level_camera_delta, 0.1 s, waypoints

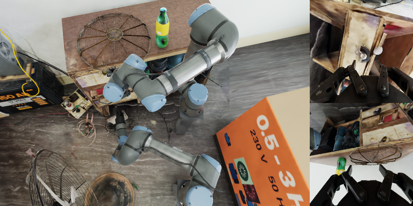R -160 787 538, -1 62 79, -100 0 -1, 88. L -310 1361 548, -26 11 96, -29 -96 3, 66. Camera 1499, 0 92 39, 100 0 0

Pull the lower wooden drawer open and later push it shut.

R499501500501501499499 L492502525500500501499
